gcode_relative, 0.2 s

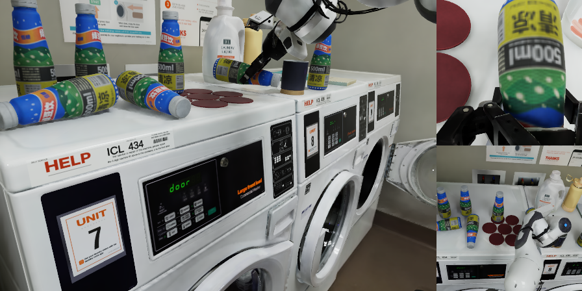R 762 -353 42, 68 4 -73, 30 -93 23, 63. Camera 202 432 145, 61 -72 -33, -75 -66 5

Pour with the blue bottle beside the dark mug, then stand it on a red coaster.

G91 G1 X-0.2 Y-0.1 Z4.9 A0.0 B0.0 C0.0 S22.2
